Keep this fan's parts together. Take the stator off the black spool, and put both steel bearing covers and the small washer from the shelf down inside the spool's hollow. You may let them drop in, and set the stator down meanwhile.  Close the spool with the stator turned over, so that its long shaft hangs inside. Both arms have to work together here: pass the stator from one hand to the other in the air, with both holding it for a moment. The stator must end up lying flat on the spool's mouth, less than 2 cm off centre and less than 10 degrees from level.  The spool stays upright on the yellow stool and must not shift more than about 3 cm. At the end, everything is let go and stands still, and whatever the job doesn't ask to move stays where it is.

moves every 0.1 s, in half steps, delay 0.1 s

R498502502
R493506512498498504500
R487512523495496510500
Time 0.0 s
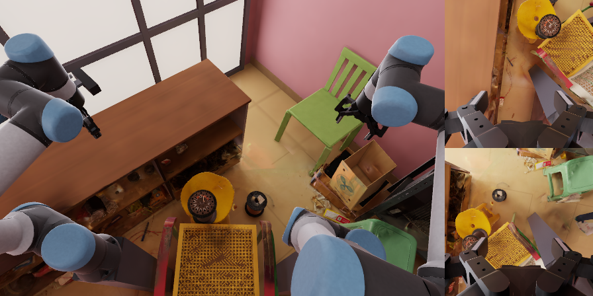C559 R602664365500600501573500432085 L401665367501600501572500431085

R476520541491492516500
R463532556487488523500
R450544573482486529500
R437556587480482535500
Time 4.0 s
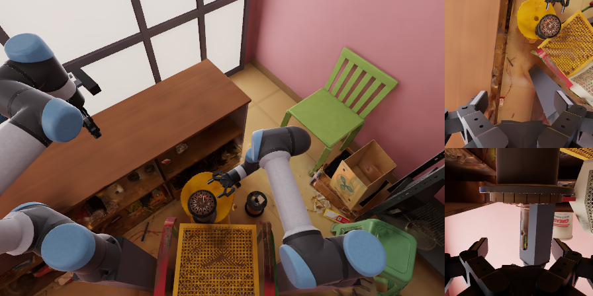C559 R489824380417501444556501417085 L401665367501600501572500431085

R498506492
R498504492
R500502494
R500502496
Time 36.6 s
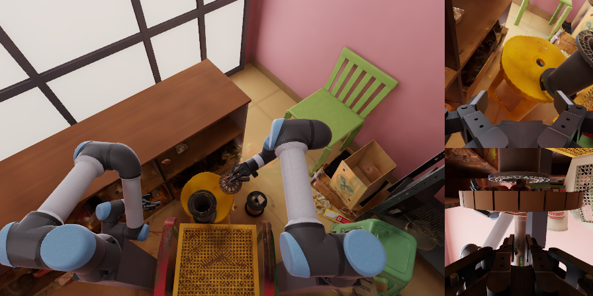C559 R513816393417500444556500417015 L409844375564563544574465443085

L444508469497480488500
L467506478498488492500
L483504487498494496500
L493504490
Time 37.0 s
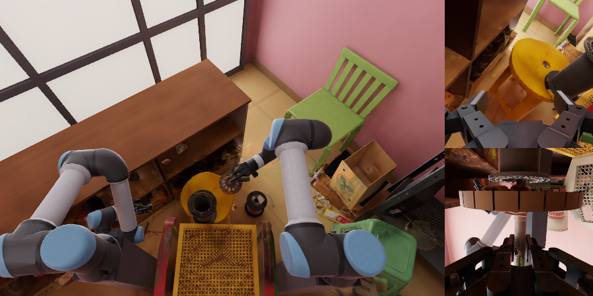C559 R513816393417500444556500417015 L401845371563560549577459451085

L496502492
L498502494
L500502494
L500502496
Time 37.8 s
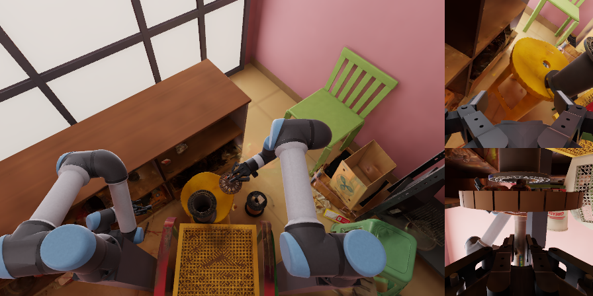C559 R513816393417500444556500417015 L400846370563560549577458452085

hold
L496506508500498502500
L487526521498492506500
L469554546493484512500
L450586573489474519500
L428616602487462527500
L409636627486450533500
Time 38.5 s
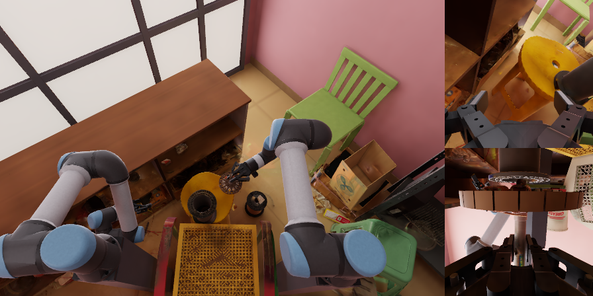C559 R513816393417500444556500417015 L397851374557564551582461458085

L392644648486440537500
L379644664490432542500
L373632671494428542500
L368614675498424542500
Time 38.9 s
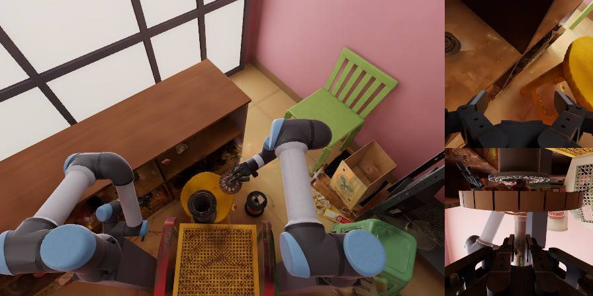C559 R513816393417500444556500417015 L384868391534574558594472480085

L373592669502424540500
L381568660506426538500
L394546645510432535500
L409526625512440531500
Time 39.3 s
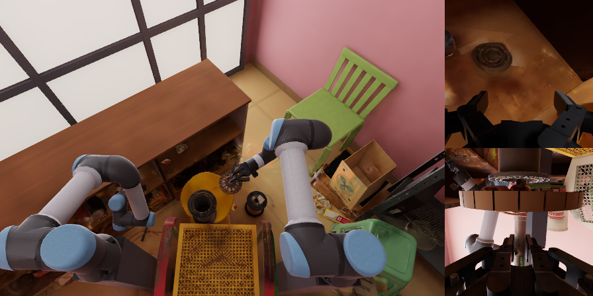C559 R513816393417500444556500417015 L369881411502577563599489511085

L429514600513450525500
L450504573511464519500
L469500546507476512500
L483500527504486506500
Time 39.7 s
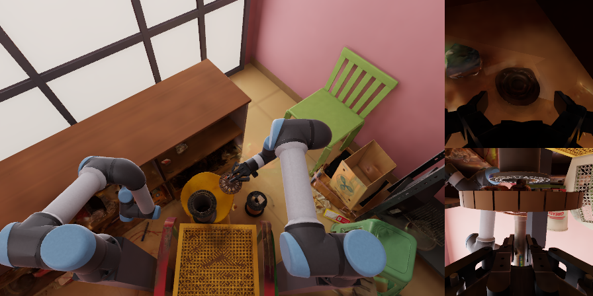C559 R513816393417500444556500417015 L360883424479573565595499532085

L491500514502492502500
L496500506
hold
hold
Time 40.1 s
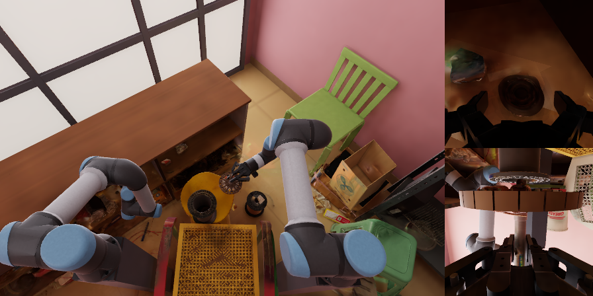C559 R513816393417500444556500417015 L358883427475572565593500536085

hold
hold
L500506504498496500500
L495524512496484498500
L489544523492470496500
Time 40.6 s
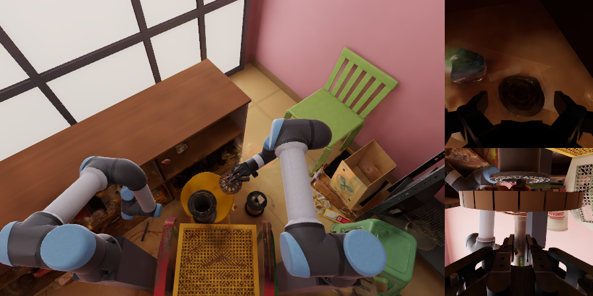C559 R513816393417500444556500417015 L358884427475572564593500537085

L484560531492456496500
L484562535492450496500
L486552529494456498500
L491536522496468500500
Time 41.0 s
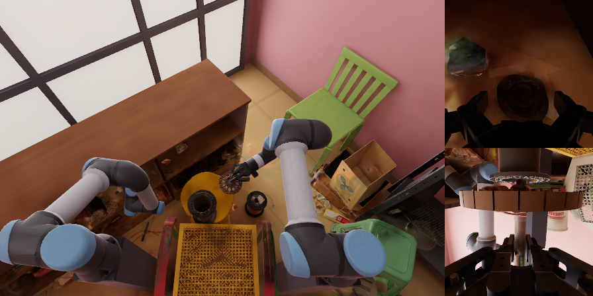C559 R513816393417500444556500417015 L356890430466575558586499551085

L493522512498482500500
L496512506498490500500
L498506502
hold
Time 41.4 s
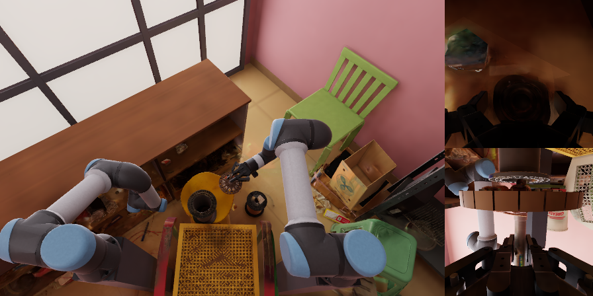C559 R513816393417500444556500417015 L355893432461575553580500560085

hold
hold
hold
hold
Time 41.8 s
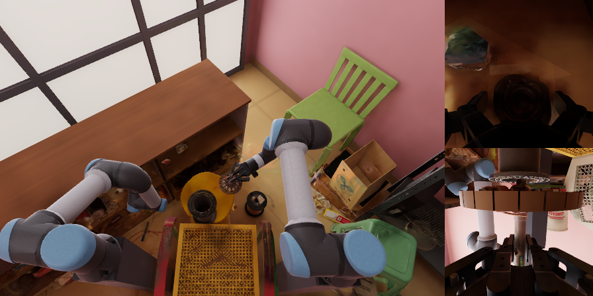C559 R513816393417500444556500417015 L355894432460576552580500560085

L500498502500500500460
L502498502500500500460
L500498502500500500460
hold
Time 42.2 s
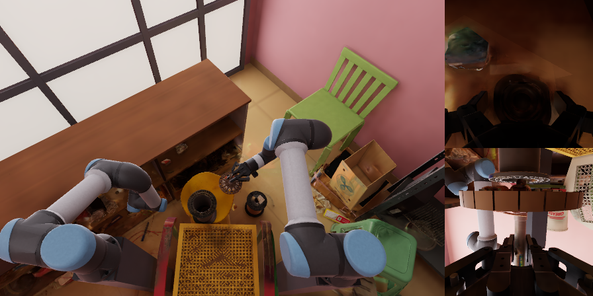C559 R513816393417500444556500417015 L355894432460576552580500560078

L500498502500500500460
L500498502500500500460
L500488494500500500460
L499480488500500500460
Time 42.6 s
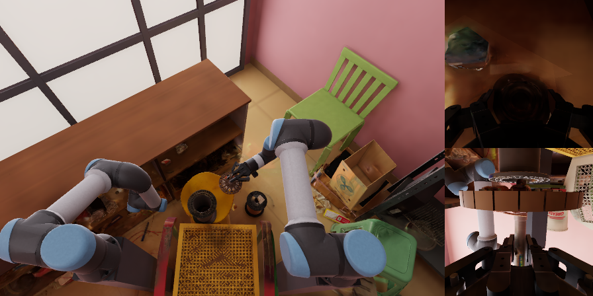C559 R513816393417500444556500417015 L355894432460576552580500560065

L499470480
L499468480
L497466474
L497466472500500498490
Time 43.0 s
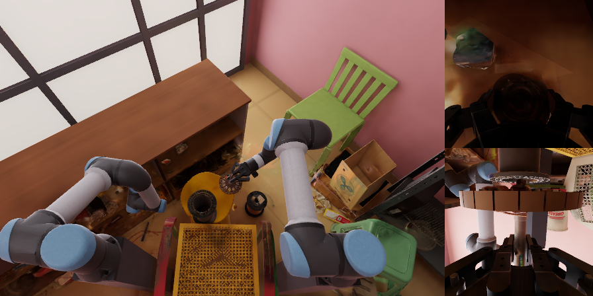C559 R513816393417500444556500417015 L355891429460576552580501560065

L498466468
L498470470498500498490
L497476478
L499484486
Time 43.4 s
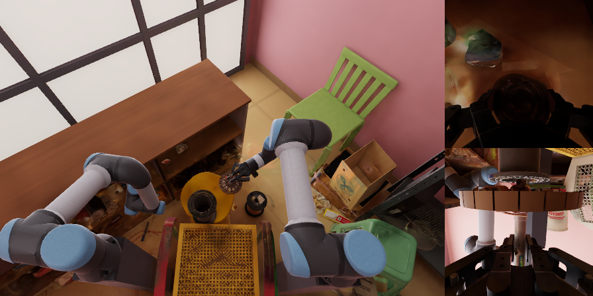C559 R513816393417500444556500417015 L355888425461577551580501560065

L498490494
L498492500
L498494502
L498496504
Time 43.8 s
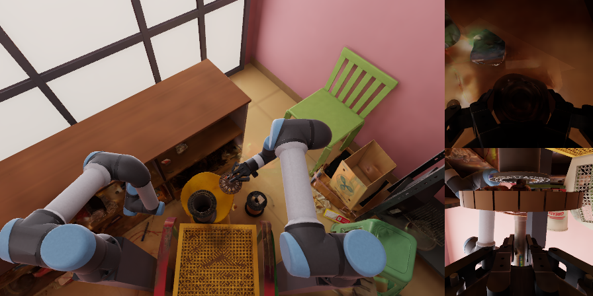C559 R513816393417500444556500417015 L355886424461577551580501560065

L500496504
hold
hold
hold
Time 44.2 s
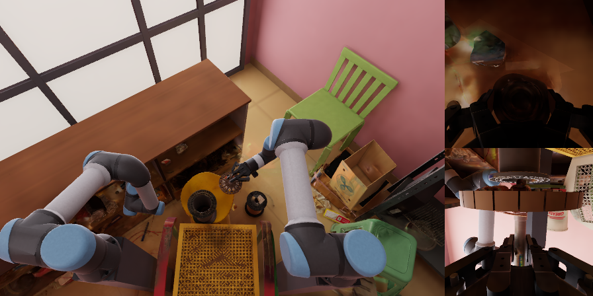C559 R513816393417500444556500417015 L355886424461577551580501560065

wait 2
L502502496500502498490
L509502486498508496490
L519502473497518490490
L534500456493530486490
L549494437493542480490
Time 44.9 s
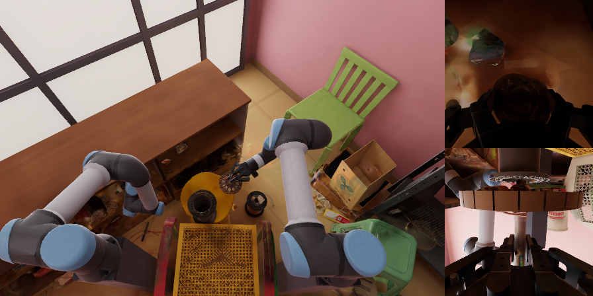C559 R513816393417500444556500417015 L356886423464578552582499558065

L566484419493554476490
L583470404495566472490
L598450391500574470490
L611430380504582468490
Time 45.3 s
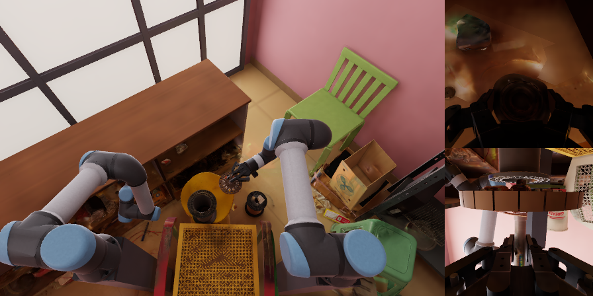C559 R513816393417500444556500417015 L363885414483582555591492540065

L619406370510586468490
L625386364518588469490
L626366360524586471490
L623354362528584471490
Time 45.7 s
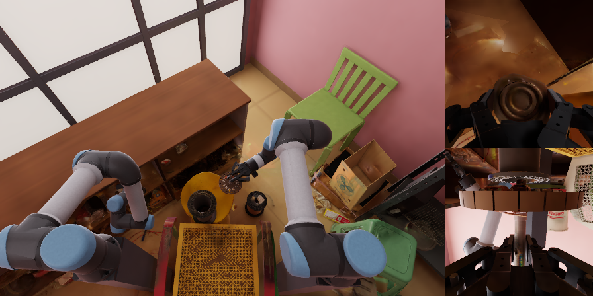C559 R513816393417500444556500417015 L377875400514580558598479506065

L615348366531578474490
L605350375531570478490
L590360391531560480490
L571380408527550483490
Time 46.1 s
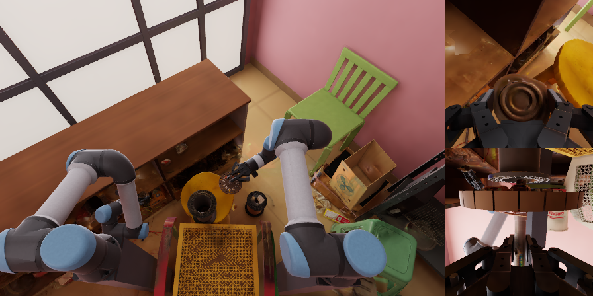C559 R513816393417500444556500417015 L391858384542570558591469472065

L552410433521536487490
L532440456514524493490
L519466473508514496490
L509482486504506498490
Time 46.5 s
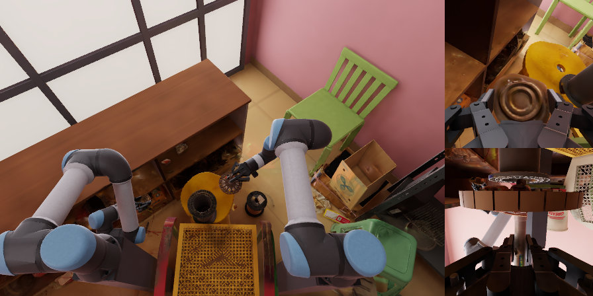C559 R513816393417500444556500417015 L398846375555562556583468454065

L504492492
L502496496
hold
hold
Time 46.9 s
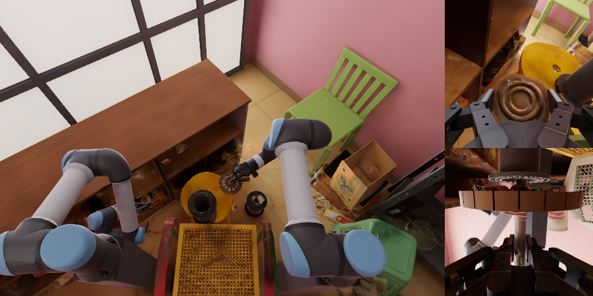C559 R513816393417500444556500417015 L398844374556561555582468452065

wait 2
L508500502500502502490
L525498511500508504490
L555492523500518508490
L590486537501528514490
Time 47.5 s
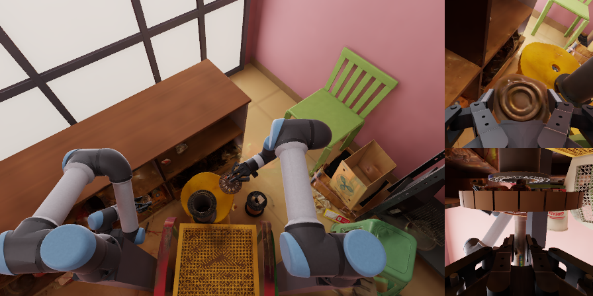C559 R513816393417500444556500417015 L400844374557561555581469451065

L630478545503540518490
L670470545505550524490
L704464539506558528490
L733456524510562531490
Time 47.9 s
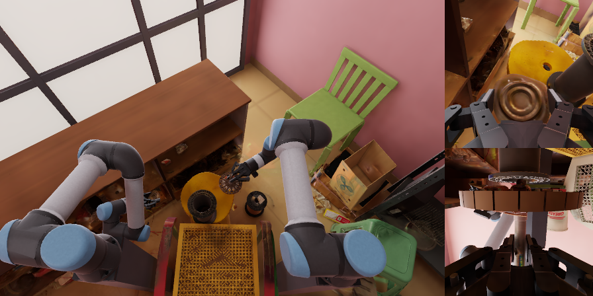C559 R513816393417500444556500417015 L413841379560565547575474439065

L752450503512566531490
L699460495511550523490
L702458475513550523490
L698456458513550521490
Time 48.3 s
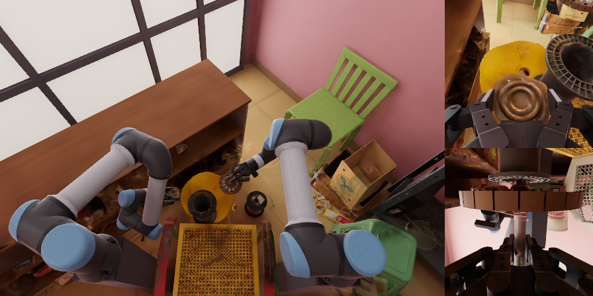C559 R513816393417500444556500417015 L441836381562571534560485421065

L701454443515550521490
L694454434517550519490
L668458433515544515490
L627468445511534511490
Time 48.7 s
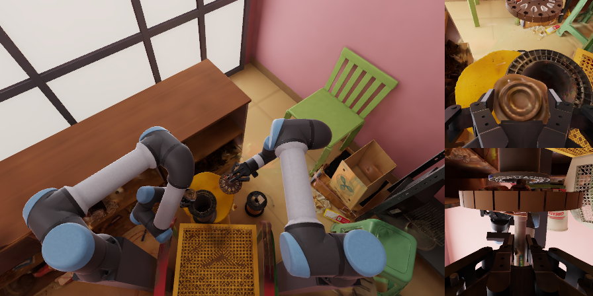C559 R513816393417500444556500417015 L464831375562574525543494410065

L582478460508522506490
L547488476506512504490
L525494489504506502490
L512496495
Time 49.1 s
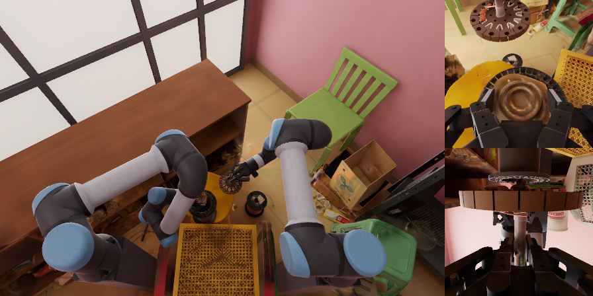C559 R513816393417500444556500417015 L476828369562575521533499406065

L506498498
hold
hold
hold
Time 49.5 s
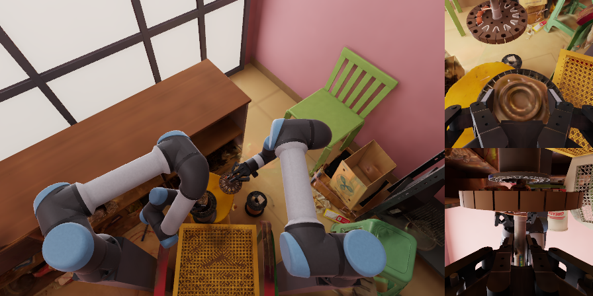C559 R513816393417500444556500417015 L477828369562575521532500405065

hold
hold
L500500502500500500520
L500500502500500500520
L500500500500500500520
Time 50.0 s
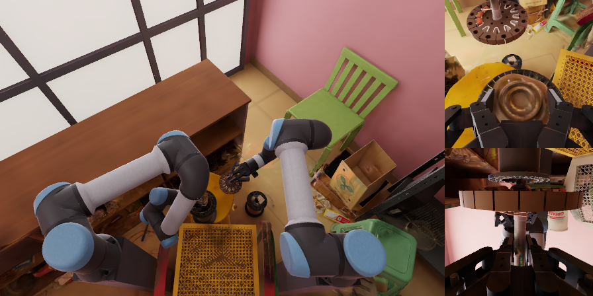C559 R513816393417500444556500417015 L477827369562575521532500405065

L500500500498500500520
L500502500498500500516
hold
hold
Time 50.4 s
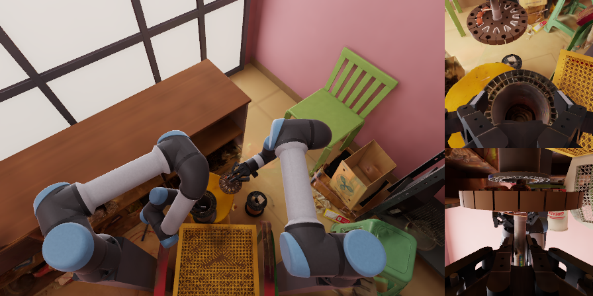C559 R513816393417500444556500417015 L477827369562575521532500405085

hold
hold
hold
L490504505500496500500
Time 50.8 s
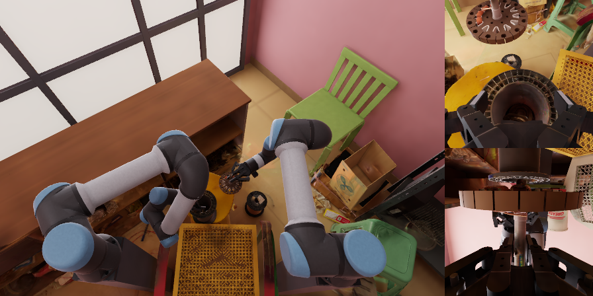C559 R513816393417500444556500417015 L477828369562576521532500405085

L461514522496486498500
L414530541490470495500
L359552561482452493500
L304572570475436489500
L258586567469422484500
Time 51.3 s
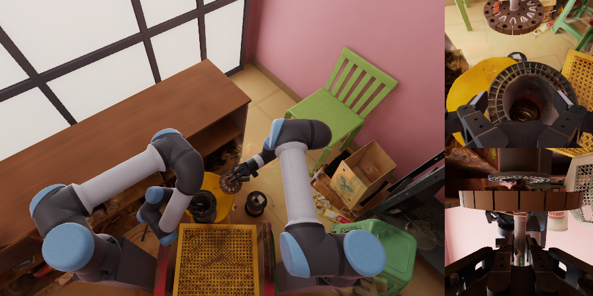C559 R513816393417500444556500417015 L469830374561575525542496409085

L299572547475436487500
L280576530473428485500
L267580510473424483500
L250586491471416478500
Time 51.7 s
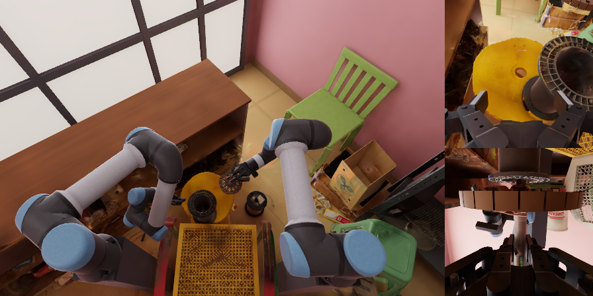C559 R513816393417500444556500417015 L443839382557575534566483427085

L301568483477432483500
L308566466479432481500
L328560455481438481500
L345554448483442481500
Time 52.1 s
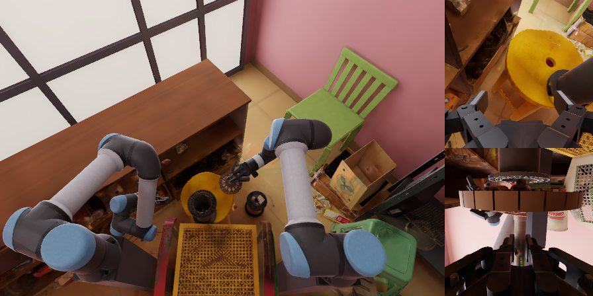C559 R513816393417500444556500417015 L417848381551575543583471452085

L376544451487454483500
L418532462491468487500
L451520473494482494500
L475512483496490496500
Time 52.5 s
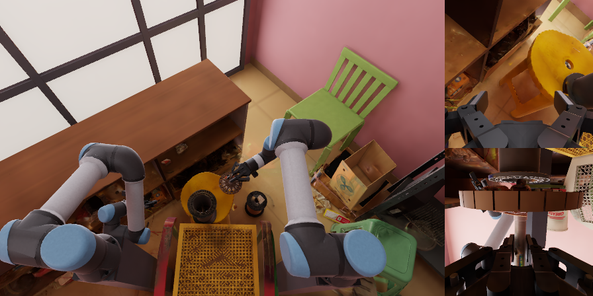C559 R513816393417500444556500417015 L402853377547574549588463472085

L489508487
L495506490
L497506490
L498504492
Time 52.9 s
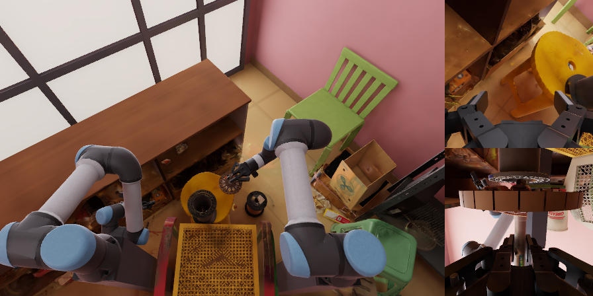C559 R513816393417500444556500417015 L399853376546573550589461475085

L500504494
L500502496
hold
hold
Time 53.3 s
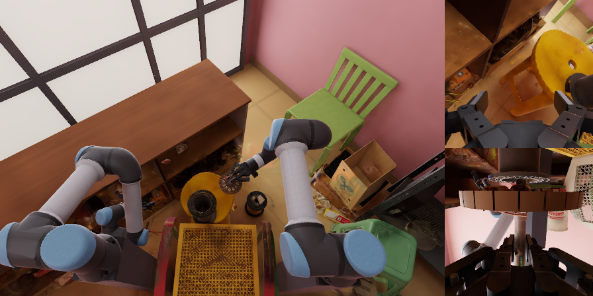C559 R513816393417500444556500417015 L399854375546574549589461475085

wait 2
L494506508500498502500
L473524525500488508500
L439550549497472516500
L398578573497456524500
L355602594496438532500
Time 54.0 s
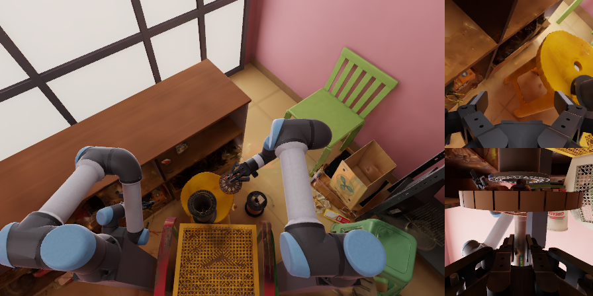C559 R513816393417500444556500417015 L396857377542575551591463479085

L316614606496424538500
L286616613498412542500
L327588585498430532500
L315578580500426534500
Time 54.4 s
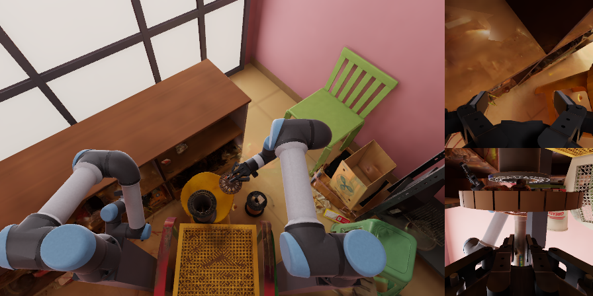C559 R513816393417500444556500417015 L377870389515580558597477507085

L310564570502426534500
L300554565504422536500
L305542556506424534500
L327530543506432530500
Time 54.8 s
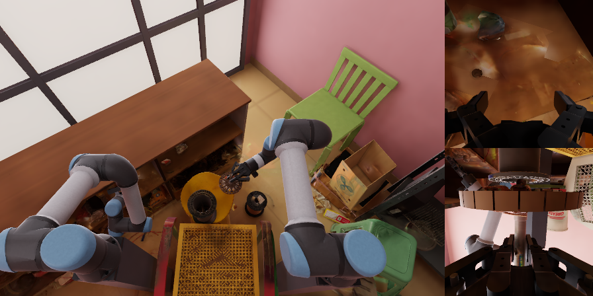C559 R513816393417500444556500417015 L355878399485579559593491536085

L368518529505448524500
L411510515503466516500
L448506507501480510500
L472504503502490506500
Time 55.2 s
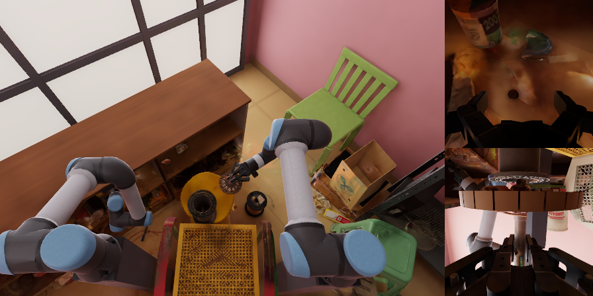C559 R513816393417500444556500417015 L338881403463575555583499556085

L486502499500494502500
L492502498
L496502498
L496502498
